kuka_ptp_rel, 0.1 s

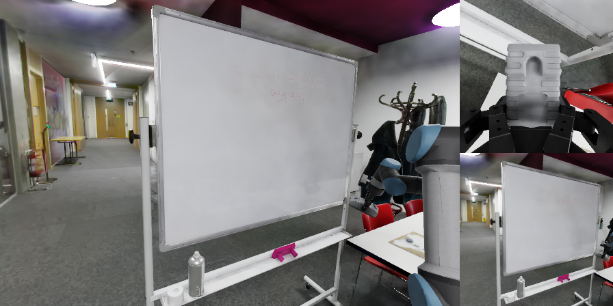R joints -231 -67 98 -142 -77 -73, 580 -408 209, 40 -14 -91, 36 -89 29, 52. Camera -25 797 639, 87 -48 -14, -48 -88 3

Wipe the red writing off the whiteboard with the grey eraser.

PTP_REL {A1 -0.06, A2 -1.02, A3 -0.33, A4 -1.16, A5 1.55, A6 -0.66}
GRIP(12.0)
